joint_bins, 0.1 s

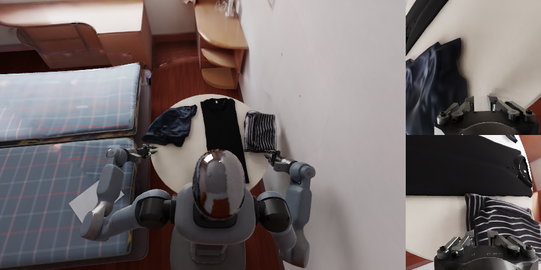R joints -82 65 63 127 -31 8 -74, 385 -323 120, 64 29 -71, 76 -9 65, 23. L joints 74 -37 -39 -94 21 -30 50, 445 352 17, 49 -50 -71, -74 18 -64, 22. Camera -128 34 1257, 48 1 -88, 2 -100 0

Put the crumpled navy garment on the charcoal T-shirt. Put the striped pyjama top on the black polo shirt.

124 122 125 127 131 124 135 54 123 129 130 129 127 129 130 55
